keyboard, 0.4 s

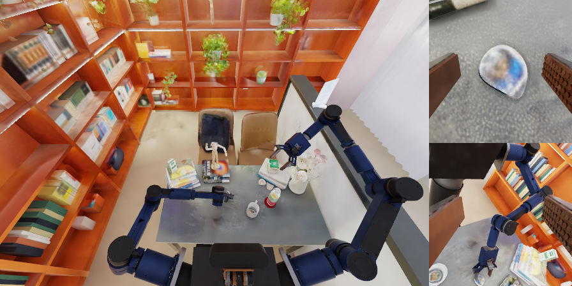R 285 664 450, -76 36 -54, -64 -53 56, 68. L 70 1216 555, 21 80 56, 94 0 -35, 71. Camera 1256, -1 75 66, 100 2 0

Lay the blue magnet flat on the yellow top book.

L> d2 f10 w5
